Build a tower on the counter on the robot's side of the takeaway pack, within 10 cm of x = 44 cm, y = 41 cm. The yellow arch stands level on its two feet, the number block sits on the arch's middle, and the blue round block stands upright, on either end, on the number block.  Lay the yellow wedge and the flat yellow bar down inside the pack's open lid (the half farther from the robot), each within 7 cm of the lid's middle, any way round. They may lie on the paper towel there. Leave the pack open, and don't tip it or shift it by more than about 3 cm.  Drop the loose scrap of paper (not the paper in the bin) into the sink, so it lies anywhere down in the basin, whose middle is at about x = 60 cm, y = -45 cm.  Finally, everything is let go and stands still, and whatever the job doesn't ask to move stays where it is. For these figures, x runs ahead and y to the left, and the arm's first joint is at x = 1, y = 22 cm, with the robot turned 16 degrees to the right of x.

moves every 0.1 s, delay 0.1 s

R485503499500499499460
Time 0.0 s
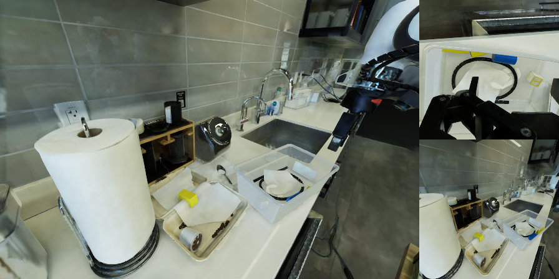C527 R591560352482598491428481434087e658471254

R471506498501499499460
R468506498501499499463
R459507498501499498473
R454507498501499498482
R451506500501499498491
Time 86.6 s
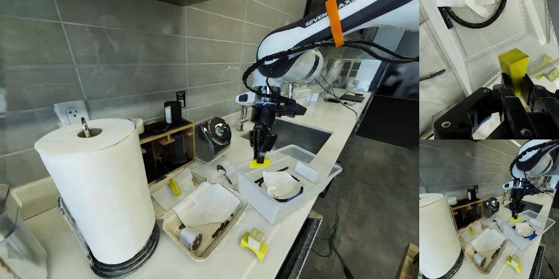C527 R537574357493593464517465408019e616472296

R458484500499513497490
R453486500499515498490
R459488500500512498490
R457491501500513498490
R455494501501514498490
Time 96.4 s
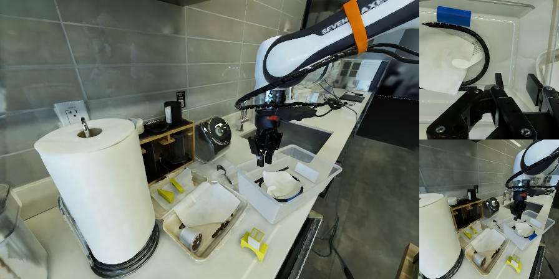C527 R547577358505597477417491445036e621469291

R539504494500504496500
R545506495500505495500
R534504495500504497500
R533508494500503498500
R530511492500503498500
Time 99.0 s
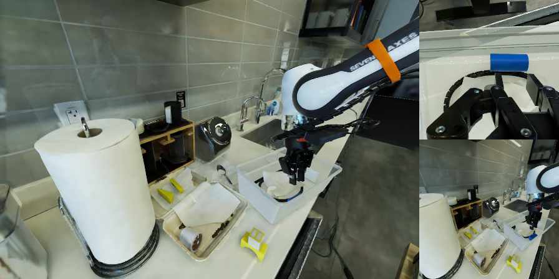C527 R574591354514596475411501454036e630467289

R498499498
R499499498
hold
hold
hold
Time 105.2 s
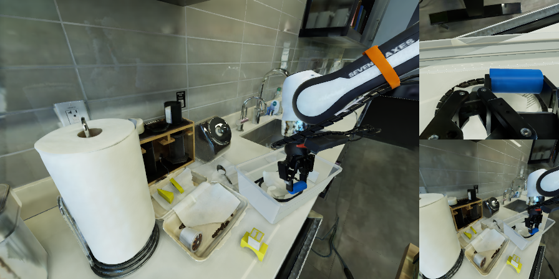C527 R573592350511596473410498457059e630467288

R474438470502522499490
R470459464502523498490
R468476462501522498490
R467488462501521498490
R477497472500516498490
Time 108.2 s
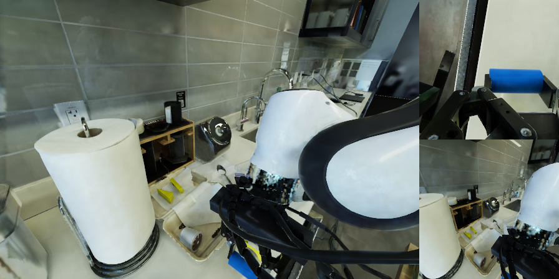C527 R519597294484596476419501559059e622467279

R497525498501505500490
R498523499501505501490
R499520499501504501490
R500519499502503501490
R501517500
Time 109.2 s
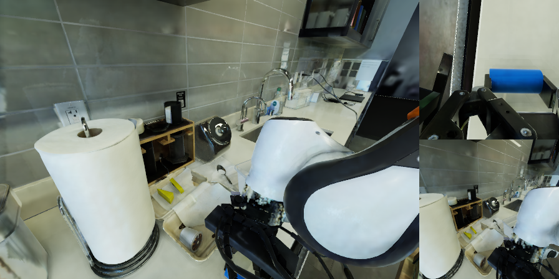C527 R518607293483596477422501563059e614469281

R502512500
R502509500
R501508500
R501507500
R501507500
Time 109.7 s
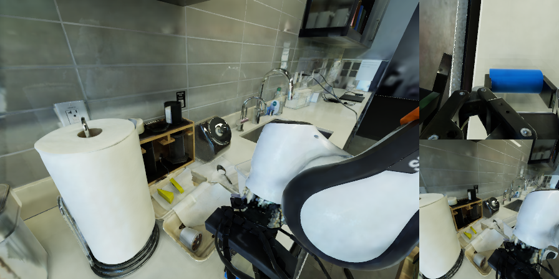C527 R518608293483596477422501563059e613470281

R502507500
R502505500
R501502501
R502503501
R502503501
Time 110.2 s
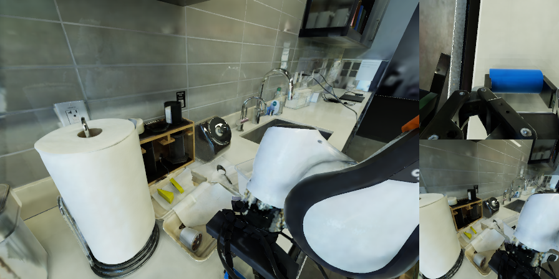C527 R518609293482596479423500563059e613470281

R502502501
R502502501
R502502501
R502502501
R502502501
R502502501
R502502501
R502502501500500499516
R502502501500500499516
R502502501500500499516
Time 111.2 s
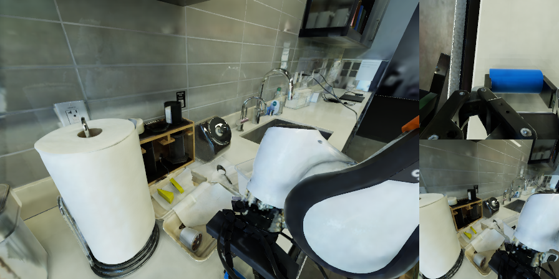C527 R518610293482596479423500563065e613470281

R501501501500500500511
R498498501
R497497501
R497496500
R498496500
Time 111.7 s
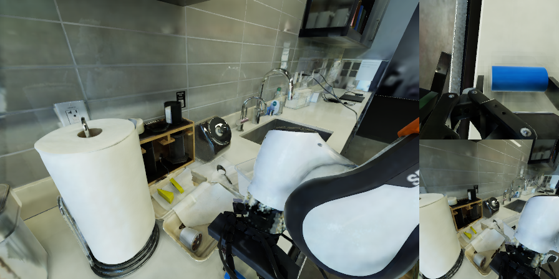C527 R519611293483596479423500563075e612470281

R498496500
R498497500
R498497500
R499497500
R501488501
R504479502500499500500
R506474502503496499500
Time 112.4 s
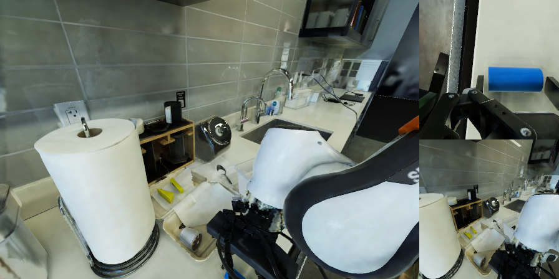C527 R518609294482596479423499563075e613470281

R509472502505493499500
R511477500509489499500
R514484497512487499500
R516492494515484499500
R517496492516483499500
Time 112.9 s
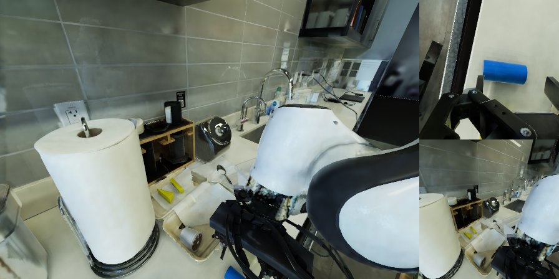C527 R518601295482597485415492552075e620468279

R515498492517482500500
R513498493518482501500
R512499493518482501500
R512498493518482502500
R512498494518482502500
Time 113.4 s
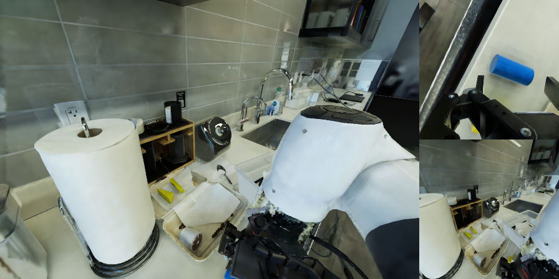C527 R521599292483599502405484526075e624467276

R512498496518481503500
R512497497518481503500
R512497498518482503500
R511497498518482503500
R511497497518482503500
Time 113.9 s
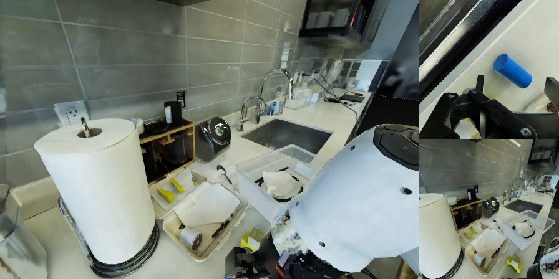C527 R522598290478596518402479495075e628466273

R511497497518481503500
R511497497518481503500
R510497497517481503500
R510497497517481503500
R510497496517481503500
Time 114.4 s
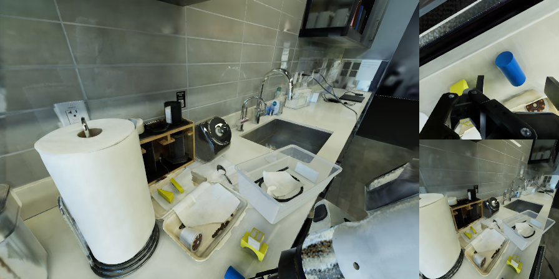C527 R524597288469590532408481466075e632466269

R510497496517481503500
R510497496517481503500
R510497496517480503500
R509497496517480503500
R509498496516481503500
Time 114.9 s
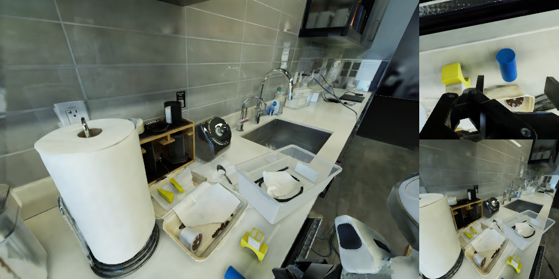C527 R526595286458581541421490439075e635466264

R506501498514483503500
R503505500512485503500
R501506502509489502500
R501506503506494501500
R501505502503498500500
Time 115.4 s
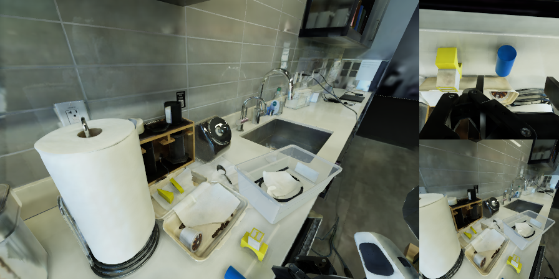C527 R526595286446572544436500423075e636467260

R500505501
R501505500
R501505501
R500504500
R500503500
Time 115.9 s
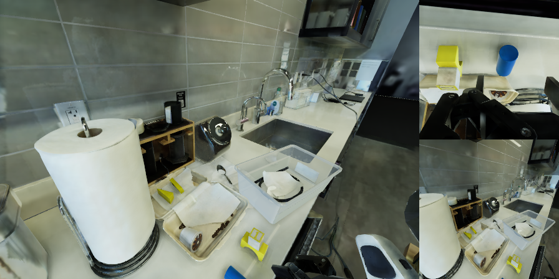C527 R527596286446571545436501423075e636467260

R500502500
hold
hold
hold
hold
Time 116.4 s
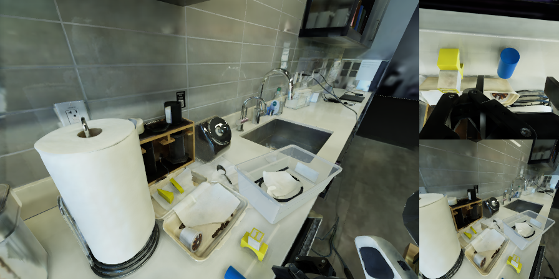C527 R527596286446571545436501423075e635467260

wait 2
R494506504500500501478
R489513508500500501478
R485521512499501500481
R482525512498501499490
R484523509
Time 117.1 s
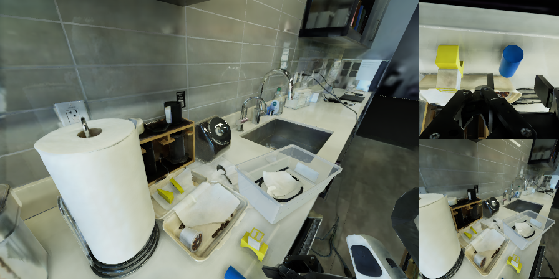C527 R524599290445569547436501423053e629467265

R486522506
R488519505
R490516505
R493513505
R494512505
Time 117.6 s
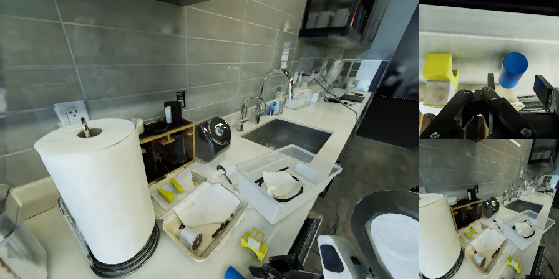C527 R519604292445570546436500423053e620467273

R495511505
R496510505
R496510506
R498509505
R500507504
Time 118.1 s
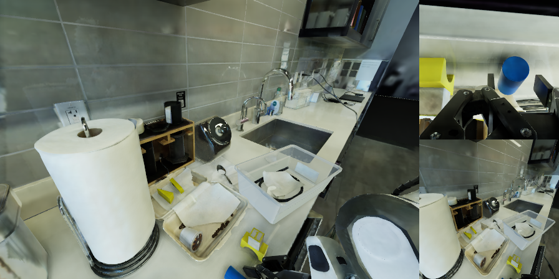C527 R517607293445570545436500423053e616469278

R501505503
R502503503
R502502503
R503502503
R503502502
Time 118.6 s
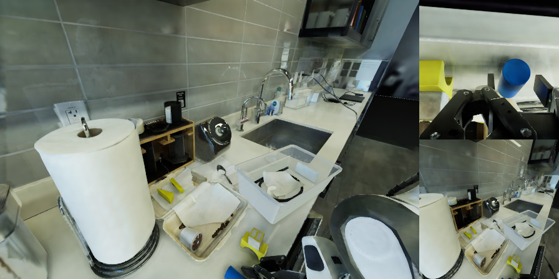C527 R516608294445571545436499423053e614469279

R502501501
R502501499
R502500498
R501500498
R501500498
R501500498
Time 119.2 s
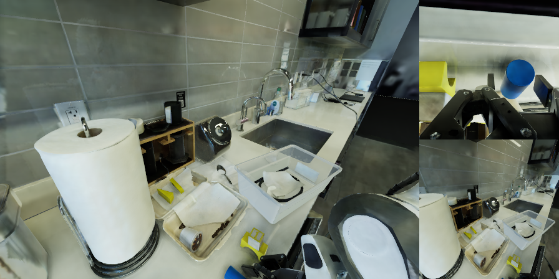C527 R517608294446571545435499424053e614469280

hold
hold
hold
hold
hold
R502500501500500499460
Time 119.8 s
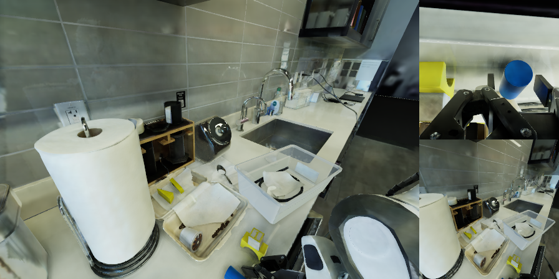C527 R517609294446571545436500423053e614469280

R501500501500500499460
R501500500500500500460
R501499500500500500460
R501499500500500500468
R501499500500500500471
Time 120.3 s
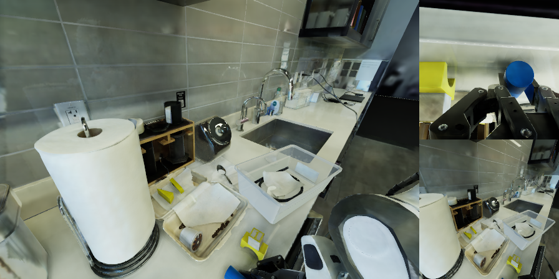C527 R517609294446571545436500423028e614469279

R501499500500500500471
R501499500500500500471
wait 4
R501489501
R500479501500501499490
R501469503498501497490
R501462506496500495490
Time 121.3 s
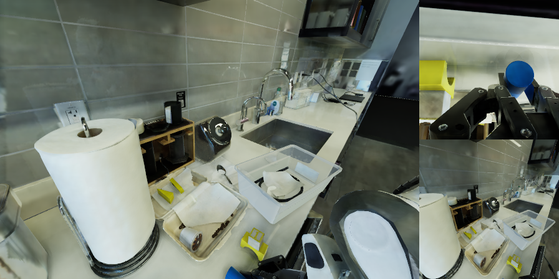C527 R517606293448573544436500423028e617468277

R504461510493500491490
R506464514490500487490
R509470516488500484490
R511474516486499481490
R513477515483499478490e530497502
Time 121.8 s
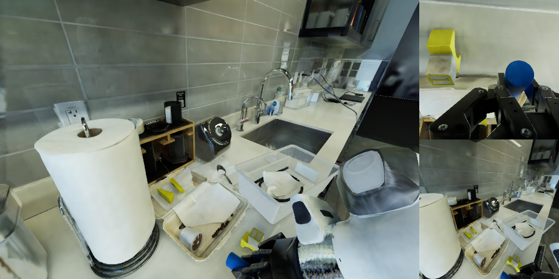C527 R517594296459584535434500425028e627466271

R515478513480498475490e525498509
R518480512478497472490e518498514
R521482509475497469490e508499517
R519483505473496468490e495500519
R515483501473495470490
